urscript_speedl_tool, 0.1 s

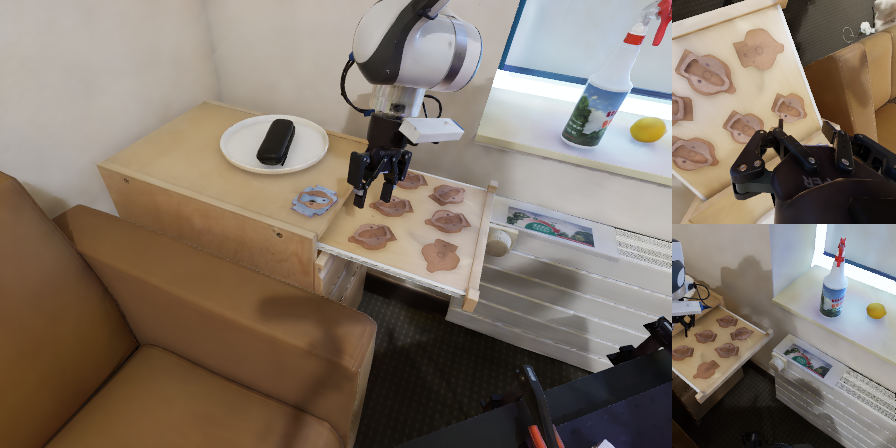R 94 451 556, -13 95 -29, -75 -29 -59, 72. Camera 492, 3 68 73, 100 -5 0

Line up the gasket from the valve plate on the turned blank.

speedl(in_tool([-0.155, 0.045, -0.002, 0.51, -0.09, -1.17]), a=5)
rq_move(48)
